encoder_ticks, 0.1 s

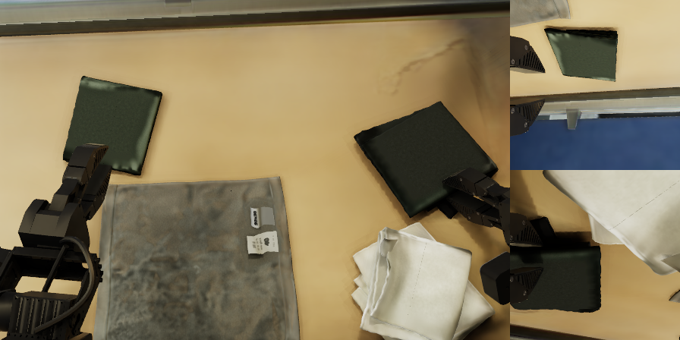R joints 10 -82 27 -123 22 14 18, 445 -277 39, 64 31 -70, 63 31 71, 27. L joints 22 23 5 -135 111 -5 42, 479 271 144, 89 -16 -43, 43 -7 90, 32. Camera 153 67 790, 42 -3 -91, -6 -100 0
2156,1117,2355,652,2299,2203,2254,27,2294,2311,2111,517,3309,1994,2524,32

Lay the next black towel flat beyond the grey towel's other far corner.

2157,1123,2359,653,2303,2209,2253,0,2294,2311,2111,517,3309,1994,2524,34
